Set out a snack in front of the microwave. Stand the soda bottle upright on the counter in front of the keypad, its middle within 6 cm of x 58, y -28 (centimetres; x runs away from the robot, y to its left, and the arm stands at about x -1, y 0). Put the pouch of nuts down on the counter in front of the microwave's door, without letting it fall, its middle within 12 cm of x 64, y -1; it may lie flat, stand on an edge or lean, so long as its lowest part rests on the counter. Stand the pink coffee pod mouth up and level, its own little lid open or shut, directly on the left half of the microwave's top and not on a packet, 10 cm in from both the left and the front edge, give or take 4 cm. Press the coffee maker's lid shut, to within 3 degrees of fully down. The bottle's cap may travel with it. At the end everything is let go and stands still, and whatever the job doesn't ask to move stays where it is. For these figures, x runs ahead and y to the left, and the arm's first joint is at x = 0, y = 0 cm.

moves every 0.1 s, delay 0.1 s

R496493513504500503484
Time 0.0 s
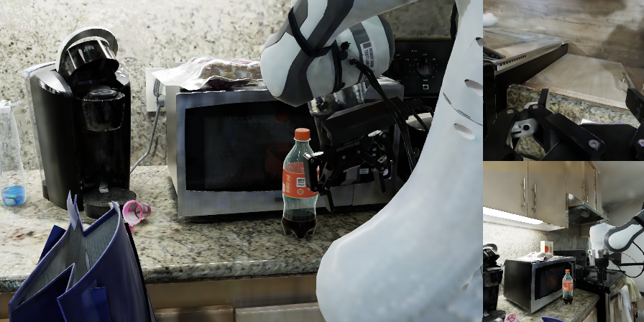C518 R547596493525597506407526473087e549489378

R492485526508500505484
R488479538512500508487
R490480533510500508500
R490479536510500508500
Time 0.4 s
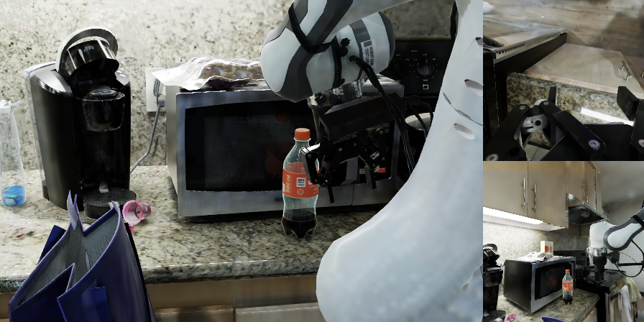C518 R545593498522597513406524475071e549489379

R488479539511500509500
R486476545512499510500
R489482537509499508500
R489481538510498508500
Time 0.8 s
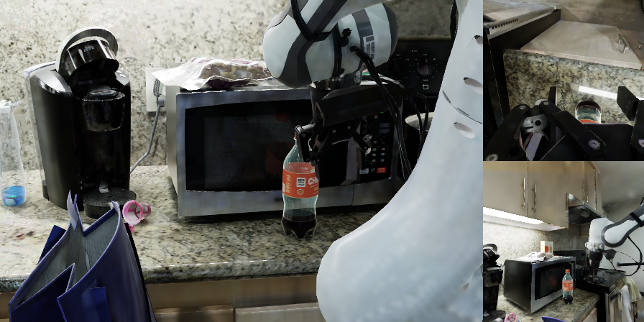C518 R542587507514596524404519478071e550489380

R488480541511498509500
R486476546512498510500
R490481538509499508500
R490480539510499508500
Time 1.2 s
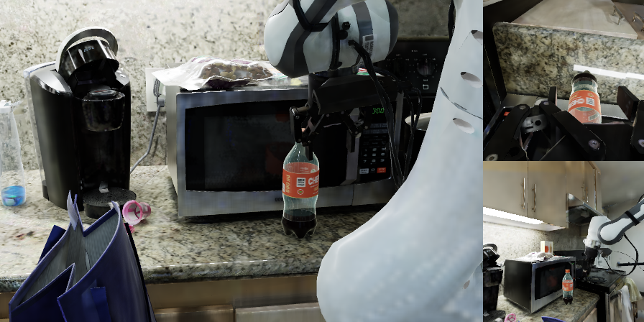C518 R538581517506594533403513480071e550489382

R489479542511499508500
R488477545512498509500
R490480539510498507500
R492482536509498506500
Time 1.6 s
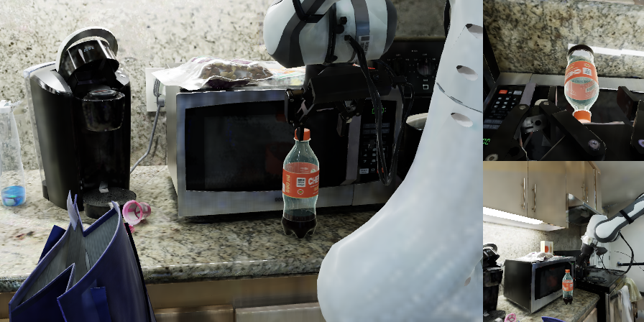C518 R534576527498590543402507481071e550489386

R493484532508499505500
R493485530508499505500
R494486527507499504500
R495488523506498504500
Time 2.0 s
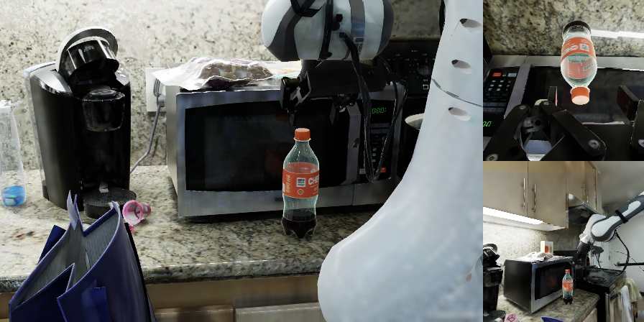C518 R532572534494587549402503482071e550489389

R497489520505498503500
R497490518505498502500
R498491518505499502500
R497491517505499502500
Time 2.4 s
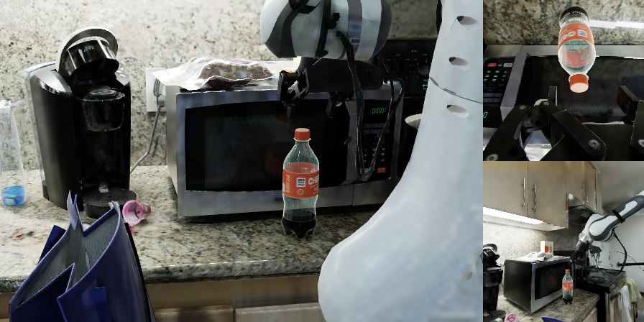C518 R531570538491585553402501481071e549489391

R497491517504499502500
R498492514503498502500
R499494512503498501500
R500495510
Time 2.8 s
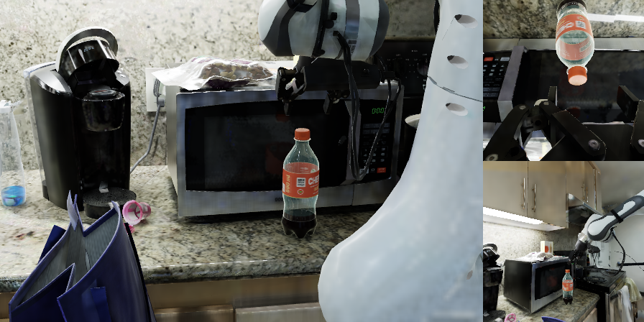C518 R530568540490583554402500481071e549489392

R501496509
R501496508
R501496508
R500496507
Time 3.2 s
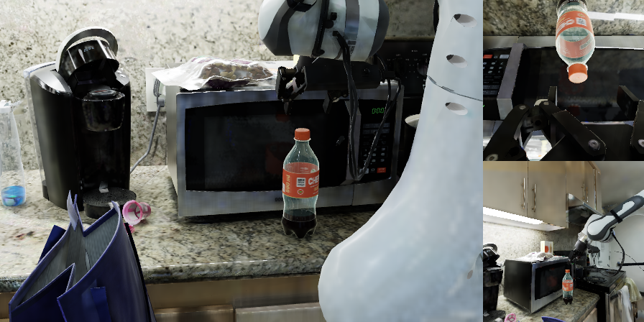C518 R530568541489583555402500481071e549489393

R500497505
R499499503
hold
hold
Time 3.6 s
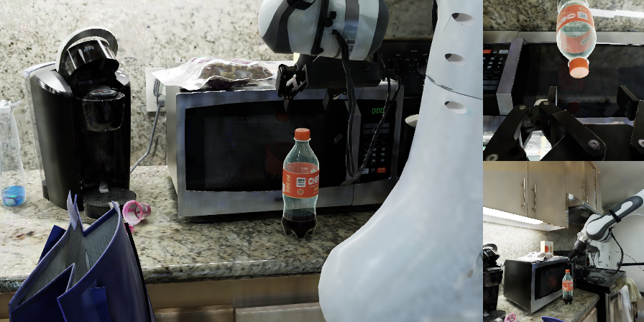C518 R530567543489582556402500480071e549490394

hold
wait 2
R501514502
R502529505
R502529505
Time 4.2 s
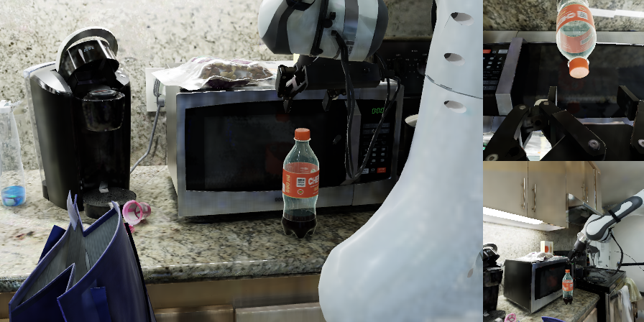C518 R530568543488582556402500480071e549490395

R501536510
R499535514
R498527512
R497525513
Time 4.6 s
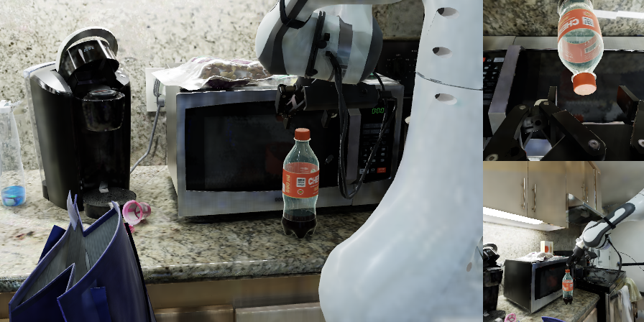C518 R530578546488582556402500480071e547491401

R497521514
R498514512
R498508509
R499503505
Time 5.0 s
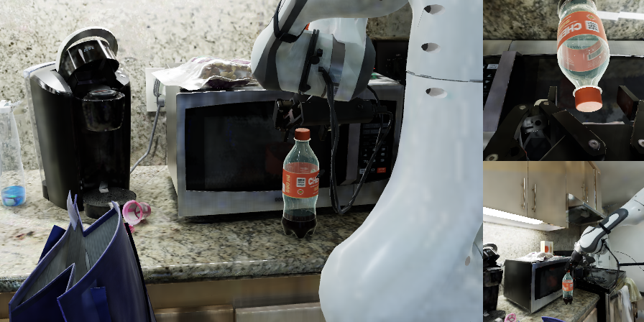C518 R529584550489582556402500480071e545492406

R499499503
R499498501
R499499501500500500460
R499500500500500500460
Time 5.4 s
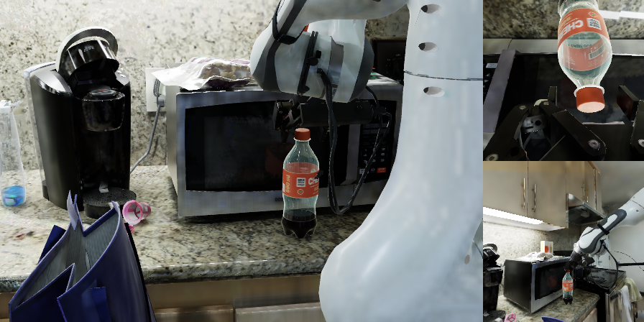C518 R529585551489582556402500480069e545493408

R499500500500500500460
R499500499500500500460
R499500499500500500460
R500500499500500500463
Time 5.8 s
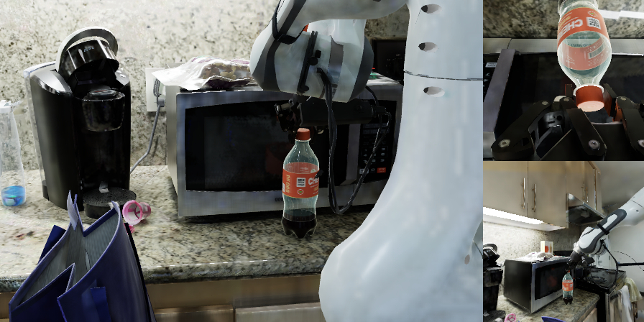C518 R529585551489582556402500480034e545493408

R500501499500500500469
R500501499500500500469
R500501499500500500469
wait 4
R500486496
R500471493
R500471493
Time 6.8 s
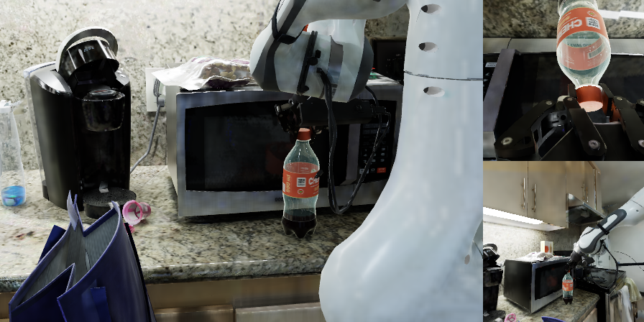C518 R529584551489582557402500480031e545493407

R501474493
R501482494
R502489495
R502493495
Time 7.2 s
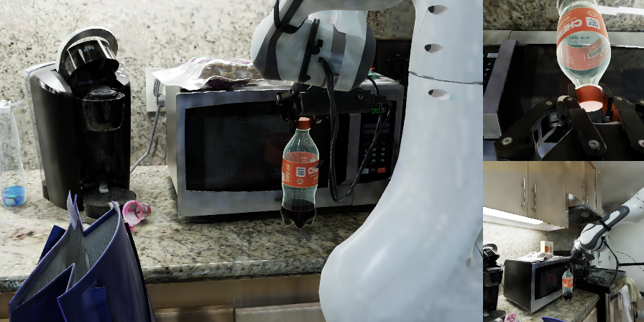C518 R528579550488581558402500479031e546492404

R502494496
R503493497
R503494498
R503496499
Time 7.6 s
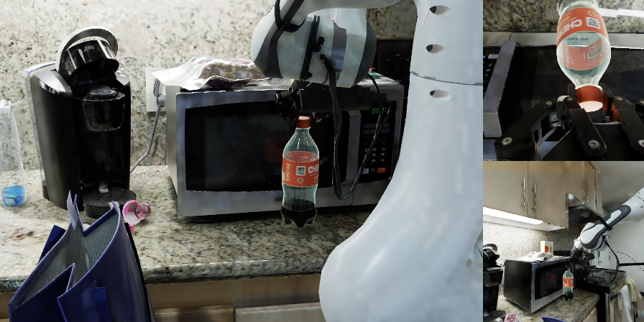C518 R528578549488582556402500479031e546492404

R502499500
hold
hold
hold
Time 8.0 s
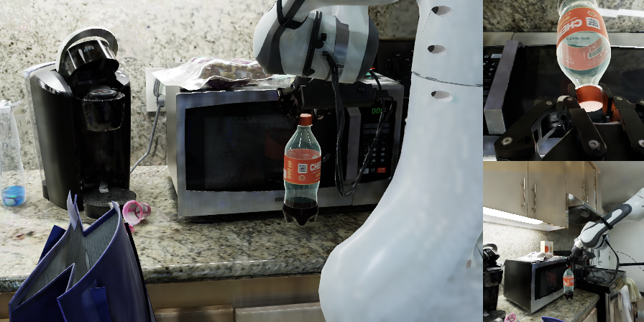C518 R529577549489582556402500480031e546491403

hold
hold
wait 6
R502499501500502500490
R505499500500503500490
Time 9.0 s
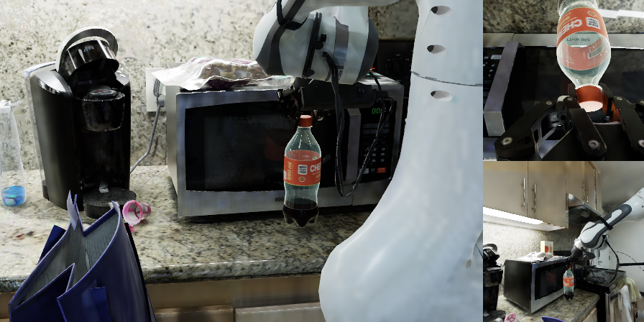C518 R529577549489582556402500480031e546491403

R513499500500507500490
R521499499500510500490
R532499497500515501490
R539499495501518501490
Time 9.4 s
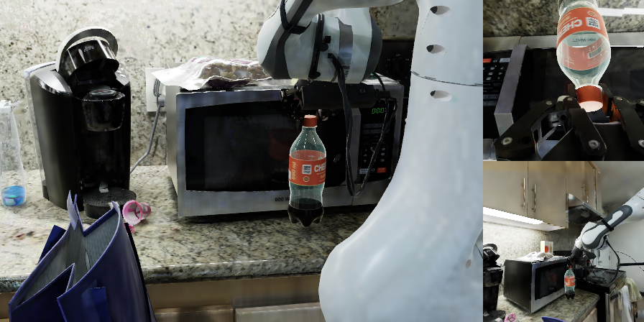C518 R533577549493582556401500487031e547491403

R545499492501521501490
R547499490501523501490
R535499489501518501490
R535498488501519501490
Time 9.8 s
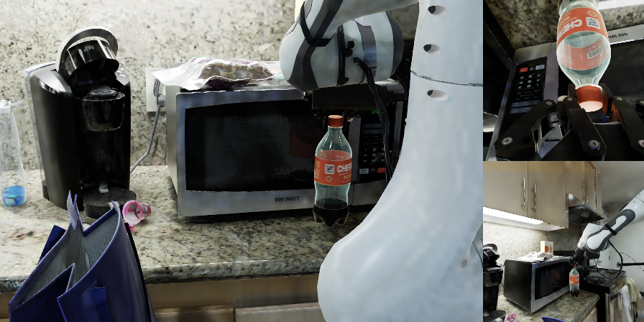C518 R546578550505582557400501508031e548491403

R537498487500520501490
R530497487500516501490
R534496487500518501490
R537496488500520501490
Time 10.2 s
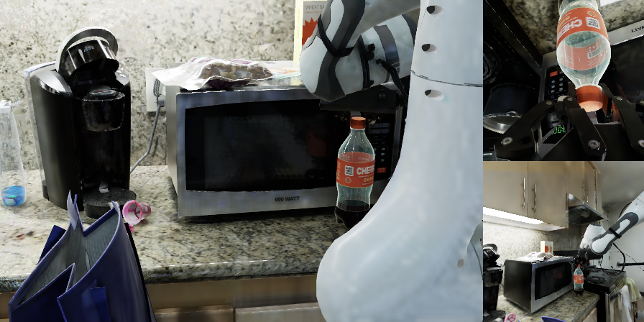C518 R557578549516582555403501526031e550491403

R531496490500517501490
R531497492500516501490
R528498493500515501490
R526499494500514500490
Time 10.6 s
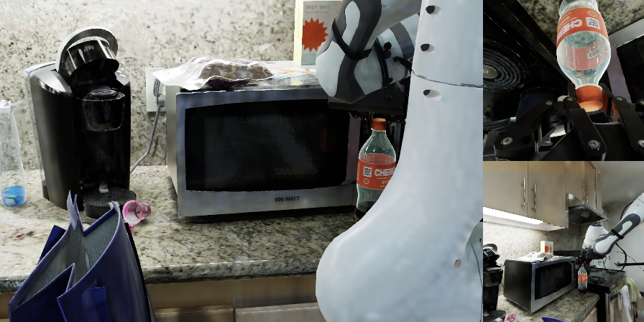C518 R568578546524582552410500543031e551491402

R520504496500511500490
R513508498500507500490
R508511500500505500490
R504510500
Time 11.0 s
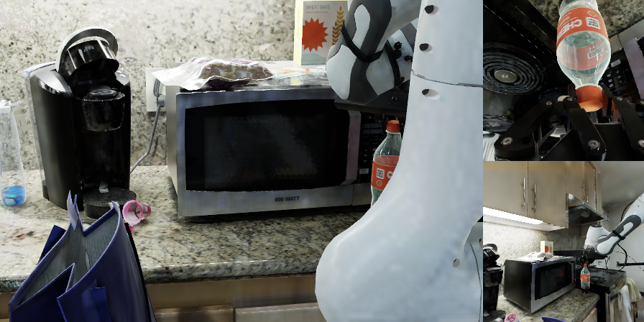C518 R574579545530582549415500552031e551491403

R501509501
R500508501
R499508502
R499508502
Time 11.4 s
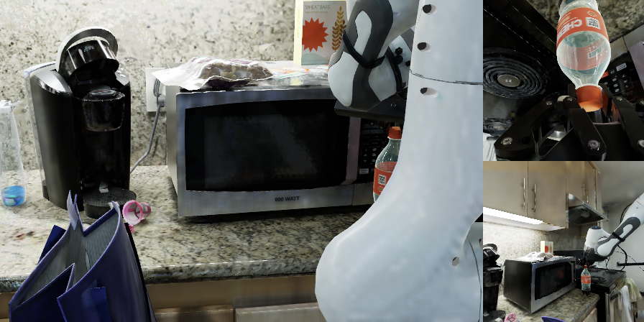C518 R575582545531582547416501554031e551492404

R499507502
R499506502
R499504502
R498502502
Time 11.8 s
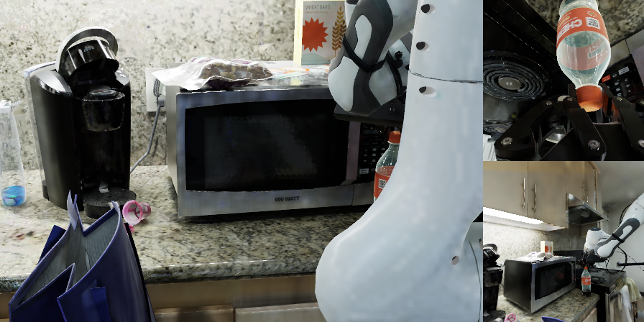C518 R575584545532583547416502555030e551492405

R498502502
R498502502
R498502501
R499501500
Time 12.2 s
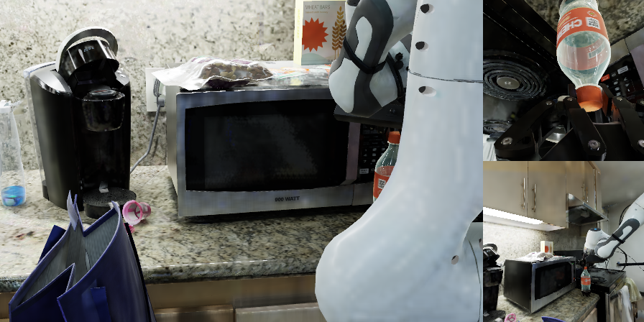C518 R575585545532582548416501554030e551492406

R499501498
R499501498
R499501498
R499501498
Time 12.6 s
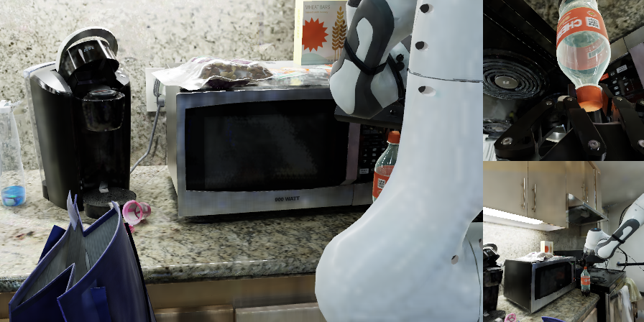C518 R575585546531582548416500554030e551492406

R499501497
R499501497
R499501497
R499501497
R499501498
R499501498
R499501498
R499501498
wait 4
R500501500500500500535
R500501500500500500535
R500501500500500500535
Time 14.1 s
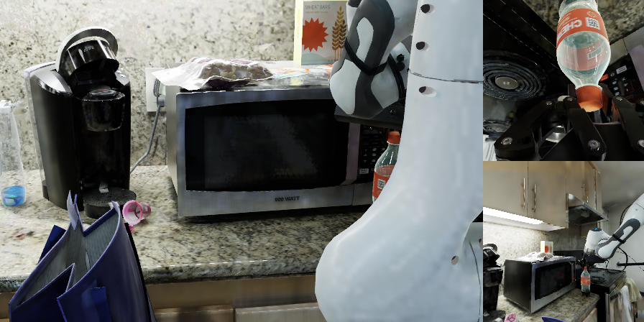C518 R575585545531582548416500554035e551492405

R500498502500500500526
R500495504501500500517
R500495504501500500507
R500495504
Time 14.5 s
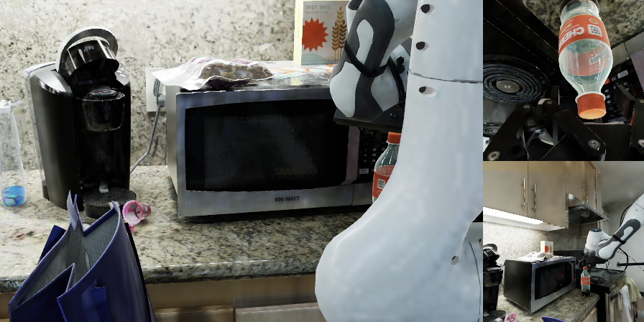C518 R575586544531582548416500554066e551492405

R500495504
R501497504
R501498503
hold
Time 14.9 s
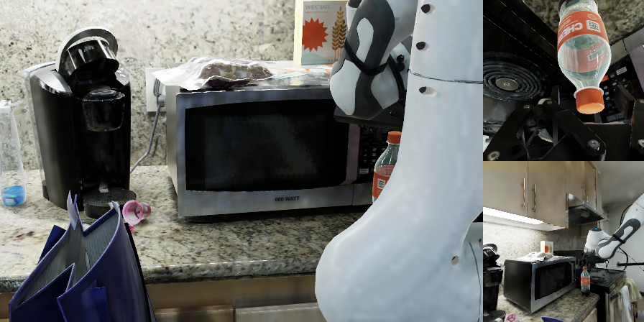C518 R575585545531582548416500554066e551492405

hold
R500502501
R492484490498498494500
R484466480497495488500
R473461476496494484500
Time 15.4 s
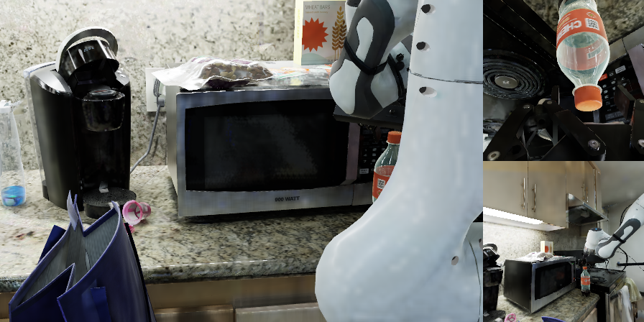C518 R574583545532581549415502553066e551492404

R464462474496494482500
R465472475497495484500
R463483478497495484500
R463490480496496484500
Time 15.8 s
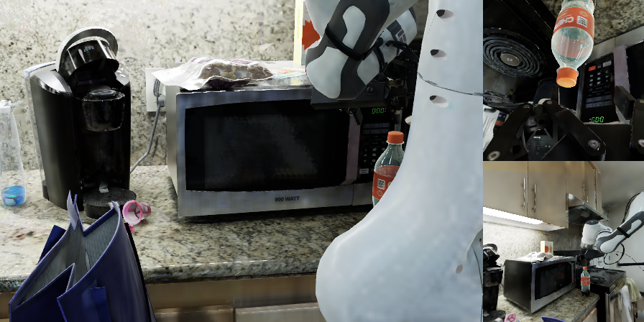C518 R563572541541576550413517546066e549490396

R463493482496496484500
R460493484496495483500
R459491485496495482500
R461489487497495482500
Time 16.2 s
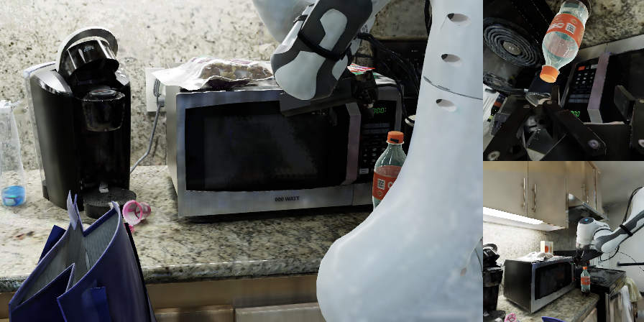C518 R550570536550571550414532540066e547490394

R461487489497495482500
R461486491497495482500
R462487492497495482500
R460489494497495482500
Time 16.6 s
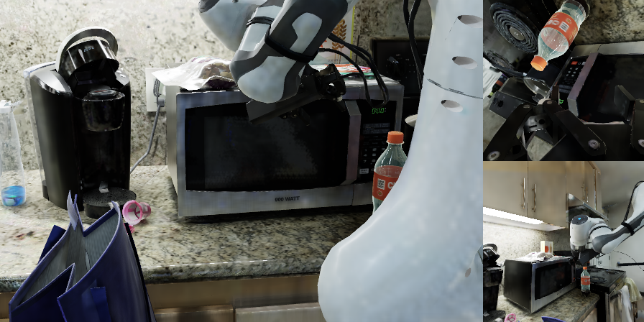C518 R537567532558563552418547533066e544490394

R459491496497495482500
R460491497497495482500
R458491498497495482500
R457490498496495481500
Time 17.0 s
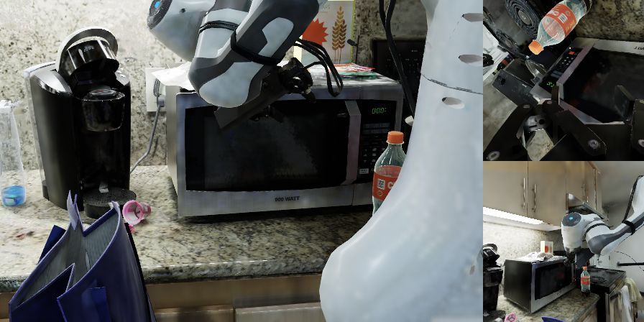C518 R524564529564554555426561528066e541490396

R458490498496495481500
R457490498495494481500
R457490499495494481500
R458490499495494481500
